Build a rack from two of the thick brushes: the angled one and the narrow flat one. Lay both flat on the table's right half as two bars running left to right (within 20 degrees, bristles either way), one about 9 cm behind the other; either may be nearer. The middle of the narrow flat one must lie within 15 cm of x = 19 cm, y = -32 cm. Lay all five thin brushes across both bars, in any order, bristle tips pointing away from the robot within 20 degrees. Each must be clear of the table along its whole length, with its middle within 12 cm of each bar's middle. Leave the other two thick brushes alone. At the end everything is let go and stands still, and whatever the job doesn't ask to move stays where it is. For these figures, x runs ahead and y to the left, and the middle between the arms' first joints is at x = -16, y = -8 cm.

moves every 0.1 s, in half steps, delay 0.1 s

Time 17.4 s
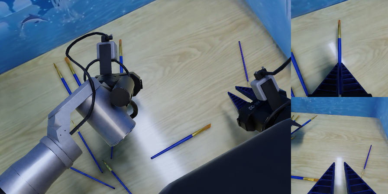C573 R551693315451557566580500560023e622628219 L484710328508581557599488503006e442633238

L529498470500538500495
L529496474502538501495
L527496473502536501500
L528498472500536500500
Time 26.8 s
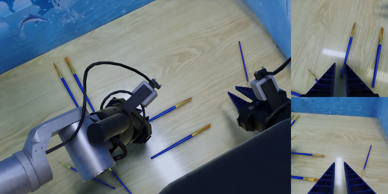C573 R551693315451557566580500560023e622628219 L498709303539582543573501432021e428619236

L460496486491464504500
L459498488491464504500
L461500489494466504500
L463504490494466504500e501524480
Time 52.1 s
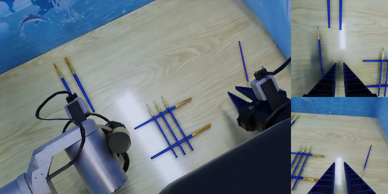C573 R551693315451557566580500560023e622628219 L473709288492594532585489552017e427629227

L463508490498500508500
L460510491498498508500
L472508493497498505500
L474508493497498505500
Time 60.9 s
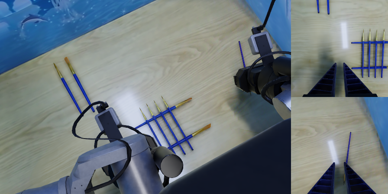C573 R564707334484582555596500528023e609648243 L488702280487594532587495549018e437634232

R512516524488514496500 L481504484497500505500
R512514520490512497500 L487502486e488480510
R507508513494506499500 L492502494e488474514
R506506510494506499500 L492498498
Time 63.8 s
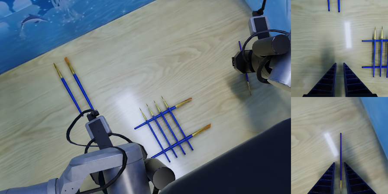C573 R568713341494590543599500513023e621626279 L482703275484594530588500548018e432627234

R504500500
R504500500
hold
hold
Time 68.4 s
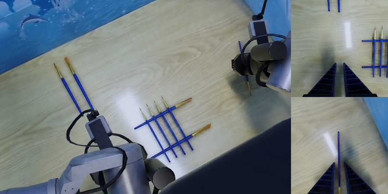C573 R569718342495590543599500511017e621627280 L482703275484594530588500548018e432627234

R500502500500500500489
hold
R498492499
R498482499
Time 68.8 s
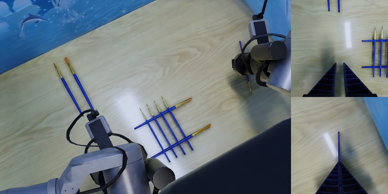C573 R569718342495590543599500511004e621626280 L482703275484594530588500548018e432627234

R498462499
R500452500502504501497
R494464495502514501497
R489482490500518500497
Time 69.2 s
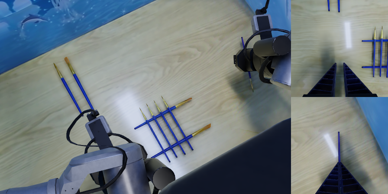C573 R569712342496590544600501508004e622624281 L482703275484594530588500548018e432627234

R484490492500516500497
R490492497503512499497
R491494495502512501497
R490498493500514500497
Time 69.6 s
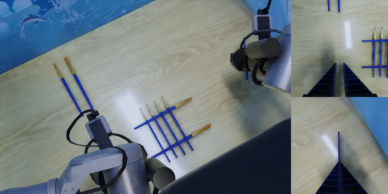C573 R567710340501590544600500497004e620627281 L482703275484594530588500548018e432627234

R488496494500514500497
R488498494500514500497
R493498496502508501497
R496498500
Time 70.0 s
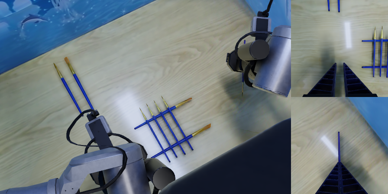C573 R566710339506590543599500487004e617630281 L482703275484594530588500548018e432627234

hold
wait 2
R493498492500518500497
R483498485500534500497
R472496481500536500497
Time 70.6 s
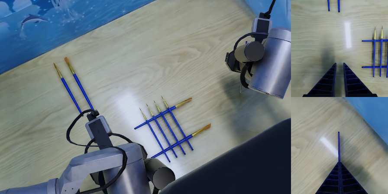C573 R565709338510590543597500477004e614633281 L482703275484594530588500548018e432627234

R476496481500536500497
R478498482500538500497
R478498482500538500497
R476498481500536500497
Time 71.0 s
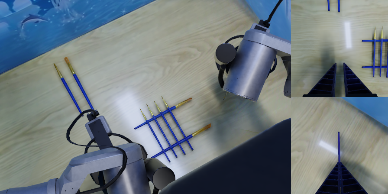C573 R560709333521590539587501451004e605640282 L482703275484594530588500548018e432627234

R476498481500538500497e454512519
R476498481500538500497e454506524
R478496482499536497497
R479498480498536499497
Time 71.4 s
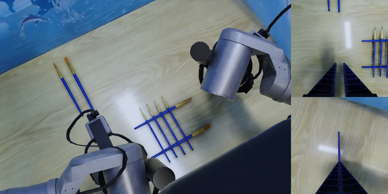C573 R556709329531590531570501429004e595642285 L482703275484594530588500548018e432627234

R478498482500538500497
R482494486501536498497e475450566
R480494485501534498497
R481494488501536498497
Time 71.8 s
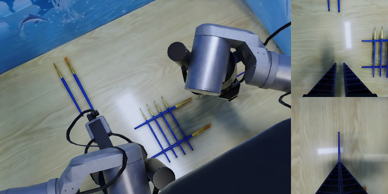C573 R551708324538590521547501412004e589637295 L482703275484594530588500548018e432627234

R481496481499538497497e465472534
R480496483501536498497
R480496487501536498497
R479498480498538499497e469484518
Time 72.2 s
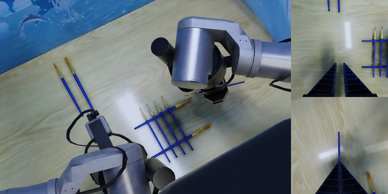C573 R547708320542590510521500402004e582633301 L482703275484594530588500548018e432627234

R478496482501538498497
R477496484501536498497
R479496480500538500497
R480496483500538500497
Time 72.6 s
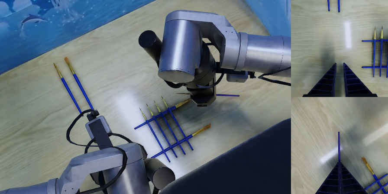C573 R542707316544590497493500400004e576631303 L482703275484594530588500548018e432627234

R479496480500538500497
R476496481500538500497e484486510
R476496481500538500497e486484511
R478496486500538500497
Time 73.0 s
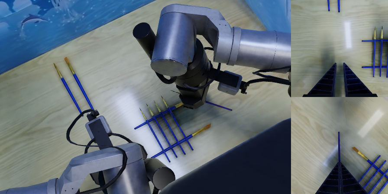C573 R537707311541590485465500406004e573630304 L482703275484594530588500548018e432627234

R480498483500538500497
R477498479500538500497
R479498476498538499497e497486510
R478498477498538499497e500480513
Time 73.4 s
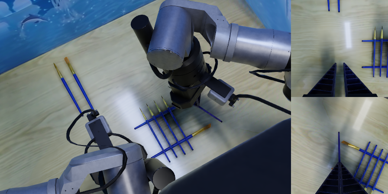C573 R533707307535590474440500420004e572630304 L482703275484594530588500548018e432627234

R481496488503536499497
R480502483500536500497
R477506479499538502497
R481522481499532502497e504494505
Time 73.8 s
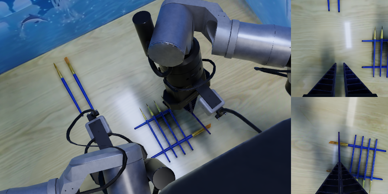C573 R528707303527590466420501440004e572628305 L482703275484594530588500548018e432627234

R485534486499524502497e500494504
R498536499501512498497
R501534498
R502526496
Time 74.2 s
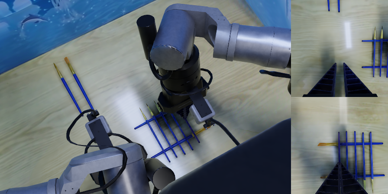C573 R525713301521590462413500451004e572629304 L482703275484594530588500548018e432627234

R503518499
R502510501
R503506499e496490507
R501504498498500499515e495486509
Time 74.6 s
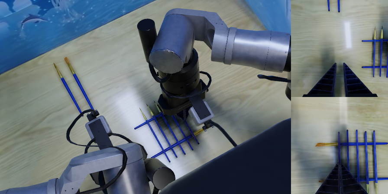C573 R525716300521590462413500452004e571630304 L482703275484594530588500548018e432627234

R502500505501500498515
R502490505501500498512
R501478503
R500456500
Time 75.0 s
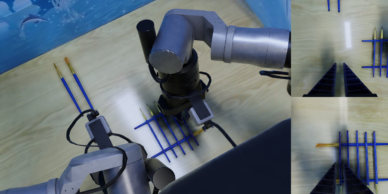C573 R526715300522590462413500452017e571628305 L482703275484594530588500548018e432627234

R497438501
R496458503
R497486501e504484509
Re502488505
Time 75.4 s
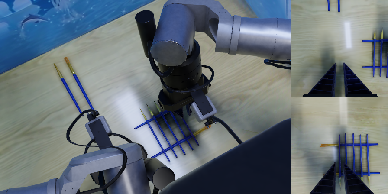C573 R526707300521590462413500452018e573625307 L482703275484594530588500548018e432627234

hold
hold
hold
R509482505500502500522
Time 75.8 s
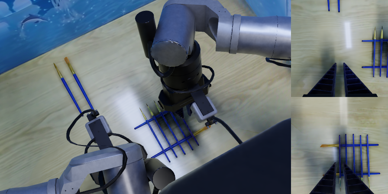C573 R526707300522590462413500451018e573623308 L482703275484594530588500548018e432627234

R518468509500502500522
R522456514500500500514
R522452514
R520456515e525456517
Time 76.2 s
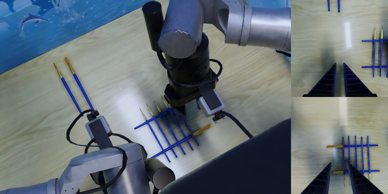C573 R529700302521590461412500452039e577620309 L482703275484594530588500548018e432627234

R517462511e520454517
R512480508
R504494502
hold
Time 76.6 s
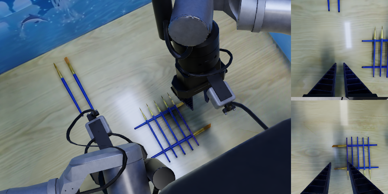C573 R532694304521590462412500452040e580614312 L482703275484594530588500548018e432627234

hold
hold
hold
hold
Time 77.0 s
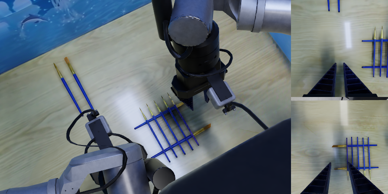C573 R532694304521590461412500452040e580614312 L482703275484594530588500548018e432627234

hold
hold
hold
hold
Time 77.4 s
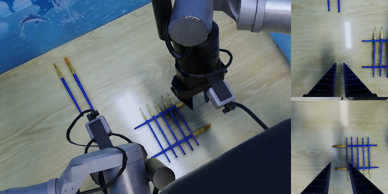C573 R532694304521590461412500452040e580614312 L482703275484594530588500548018e432627234

hold
hold
hold
hold
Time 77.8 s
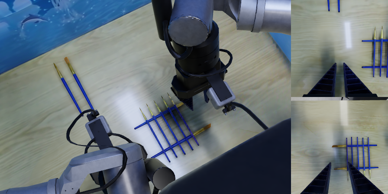C573 R532694304521590461412500452040e580614312 L482703275484594530588500548018e432627234

done
